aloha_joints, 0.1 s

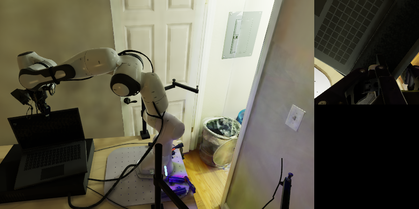R joints 35 -19 126 -93 16 105 117, 614 -129 332, 0 1 -100, 67 -75 0, 19. Camera 140 842 954, -11 -85 -52, -99 13 0
[0.603, -0.335, 2.199, -1.632, 0.276, 1.825, 2.040, 0.22]

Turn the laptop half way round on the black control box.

[0.587, -0.347, 2.209, -1.618, 0.286, 1.822, 1.997, 0.00]
